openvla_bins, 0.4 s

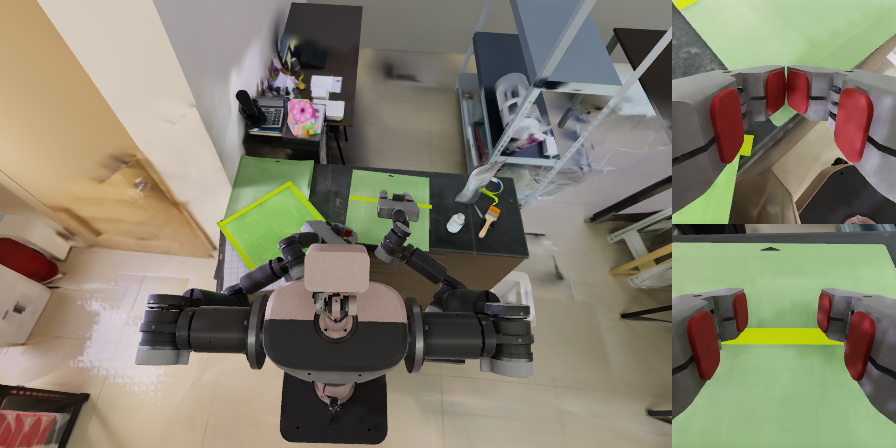R 245 -119 1484, 10 -33 94, 99 14 -5, 74. L 63 42 1402, 49 -3 87, 66 66 -35, 11. Camera 1250, 1 -50 -87

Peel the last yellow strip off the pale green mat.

120 127 133 121 128 127 176 128 128 128 128 128 128 25
